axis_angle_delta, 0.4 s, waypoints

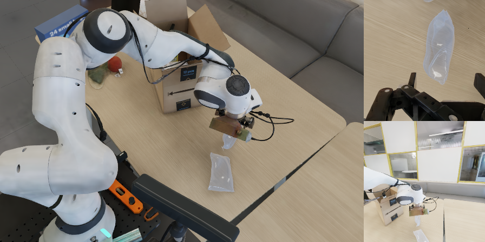R 638 -33 133, 31 13 -94, -34 94 2, 88. Camera -40 -424 1098, 44 44 -78, 72 -70 1

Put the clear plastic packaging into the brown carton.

position: 1.5 0.9 -9.0; rotation: -0.48 -0.31 0.82 1.9; gripper: 8.8
